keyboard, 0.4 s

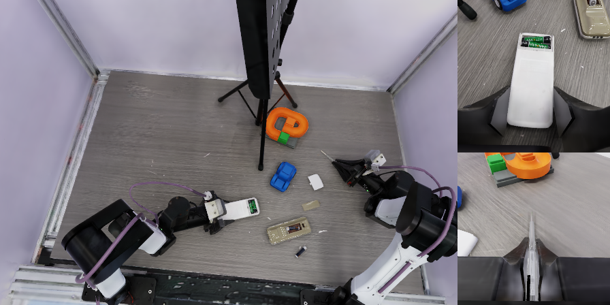R 371 876 343, -65 9 75, 76 1 65, 10. L 5 874 177, 92 29 28, 29 0 -96, 56. Camera 892, 1 92 40, 100 -1 0

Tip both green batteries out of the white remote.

R> r3 s1 z24 L> a1 x40
